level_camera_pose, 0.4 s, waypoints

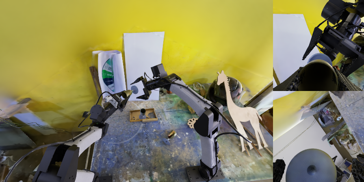R -17 511 481, -88 46 5, 36 75 -55, 93. L -69 485 427, 70 -24 68, 72 27 -64, 41. Camera 810, -1 73 68, 100 2 0
R496628370412546505536575445093 L483621357570476568572527436041

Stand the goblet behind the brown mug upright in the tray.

R512627366415553503542570442079 L483621357569481570572525435035
